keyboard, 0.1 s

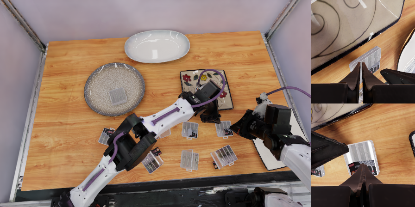R 312 750 230, -24 77 59, 89 41 -18, 0. L 263 773 267, 64 76 13, 77 -64 -2, 0. Camera 795, 0 91 40, 100 0 0

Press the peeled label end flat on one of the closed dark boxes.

-
